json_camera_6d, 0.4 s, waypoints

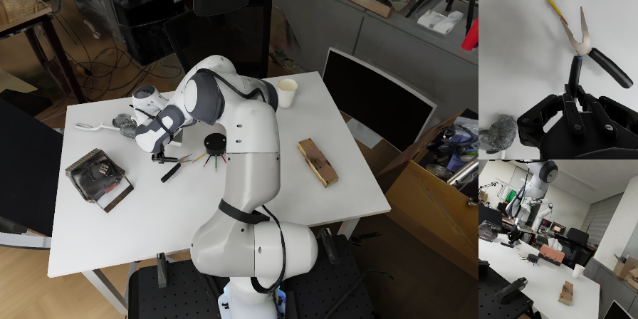R -298 -3 1381, -1 60 80, -1 80 -60, 19. Camera 1146, 0 -61 -79
{"arm": {"position": [-0.298, -0.003, 1.381], "rotation": [1.000, 0.016, 0.007, -0.009, 0.803, -0.596], "gripper": 0.019}}

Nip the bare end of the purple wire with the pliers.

{"arm": {"position": [-0.236, -0.015, 1.337], "rotation": [0.775, 0.500, -0.386, -0.632, 0.613, -0.475], "gripper": 0.000}}
